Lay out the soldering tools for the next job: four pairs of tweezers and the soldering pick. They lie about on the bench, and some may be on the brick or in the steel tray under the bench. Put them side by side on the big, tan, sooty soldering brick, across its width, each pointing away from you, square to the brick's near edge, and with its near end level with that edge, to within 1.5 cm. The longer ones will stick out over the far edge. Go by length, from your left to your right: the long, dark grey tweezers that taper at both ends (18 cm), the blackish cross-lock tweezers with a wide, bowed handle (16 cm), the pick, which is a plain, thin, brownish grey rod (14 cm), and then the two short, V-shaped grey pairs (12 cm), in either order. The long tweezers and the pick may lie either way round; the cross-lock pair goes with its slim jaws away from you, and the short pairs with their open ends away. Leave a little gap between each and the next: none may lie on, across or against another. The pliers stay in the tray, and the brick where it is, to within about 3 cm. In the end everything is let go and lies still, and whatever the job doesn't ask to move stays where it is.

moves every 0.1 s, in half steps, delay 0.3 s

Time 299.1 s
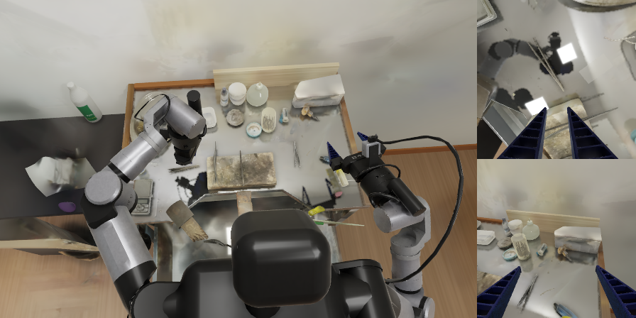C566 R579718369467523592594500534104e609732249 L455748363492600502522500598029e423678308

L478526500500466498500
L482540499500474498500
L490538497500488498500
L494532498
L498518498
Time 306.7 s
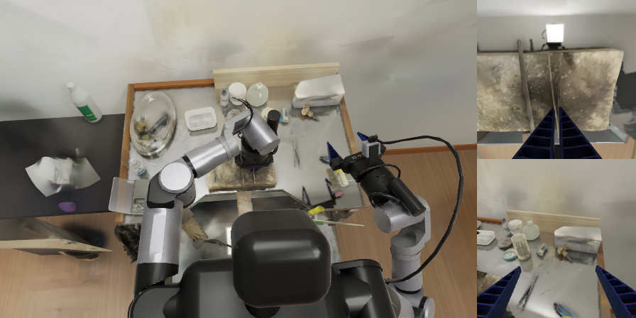C566 R579718369467523592594500534104e609732249 L511760357500600505600500509008e462683315

L500500500500500500516
hold
hold
hold
L500478498
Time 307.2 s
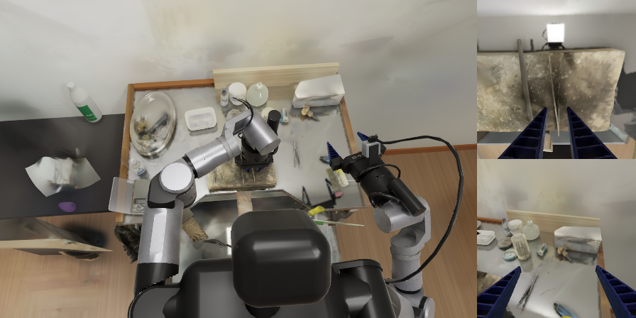C566 R579718369467523592594500534104e609732249 L510760357500600505600500509029e461682315

L498456498500502500500
L494446479498524498500
L485446459498544498500
L481470442496556498500
L479492434494566498500
L473506430492568499500
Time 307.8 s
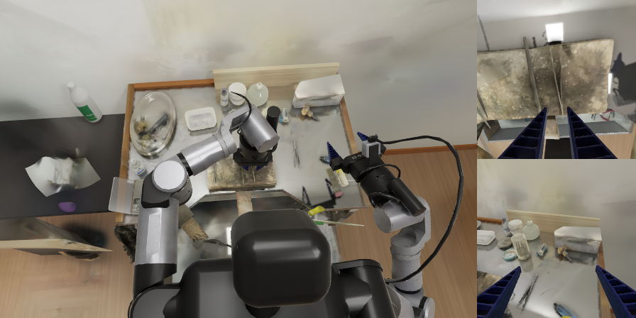C566 R579718369467523592594500534104e609732249 L508750353501600504600500493029e456679315

L475508430494566500500
L475510430494566502500
L473512430494568502500
L473510430494566502500
L472510430494566504500
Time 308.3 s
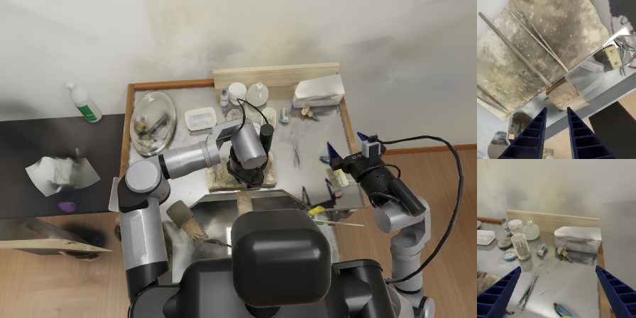C566 R579718369467523592594500534104e609732249 L502750336502600499576498435029e444678314

L472512430494568504500
L472516428494568504500
L468534421496564506500e482498495
L465550415498560506500e484506495
L464570419498540504500
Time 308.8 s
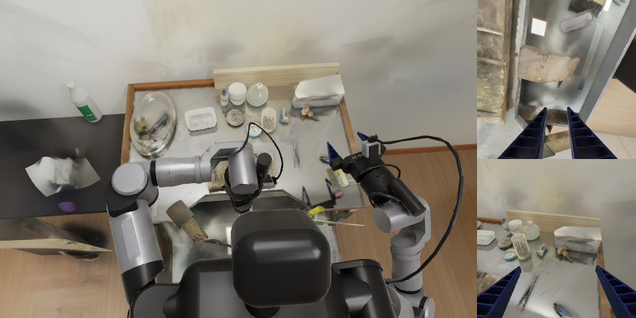C566 R579718369467523592594500534104e609732249 L494753319497600494522495403029e437679313

L472586424498522502500
L472594428498512504500
L476594428496508502500
L477590432496506502500
L477586434498506502500
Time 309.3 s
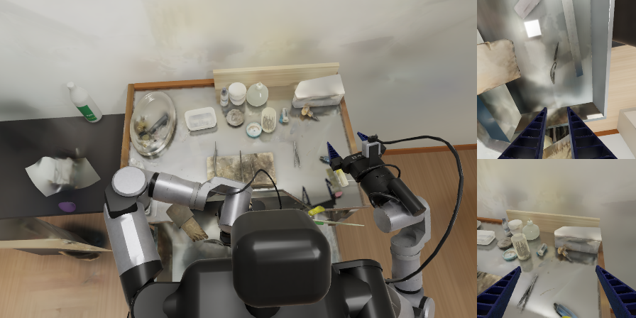C566 R579718369467523592594500534104e609732249 L487772300492600496490495401029e433687311

L478580444498508504500e500570480
L478578450498508504500e500570478
L484574479506508504500
L484572499509510509500
L490560521511510509500
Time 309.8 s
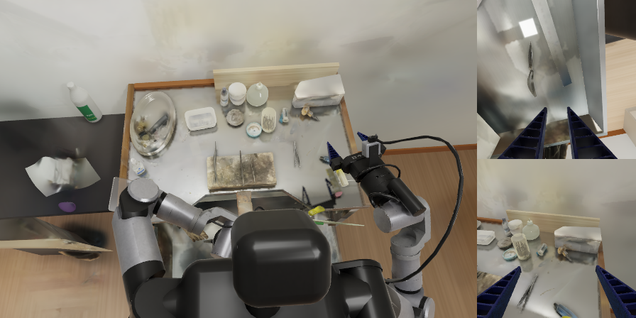C566 R579718369467523592594500534104e609732249 L482794287491600497484495401029e434703308

L491548533511510509500e511538485
L495536538511508507500e505536482
L497532532510506505500
L500526530510506505500
L496522526508506505500
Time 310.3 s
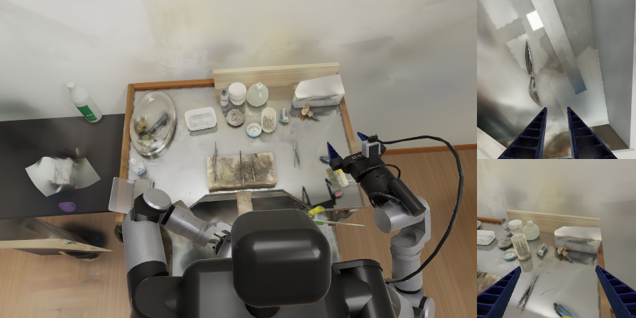C566 R579718369467523592594500534104e609732249 L480808292484598509474504403029e438713305

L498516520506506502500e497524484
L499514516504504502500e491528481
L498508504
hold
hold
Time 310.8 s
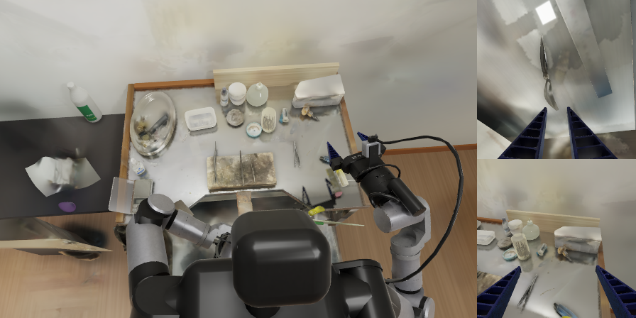C566 R579718369467523592594500534104e609732249 L480813299482597516468510406029e439717303

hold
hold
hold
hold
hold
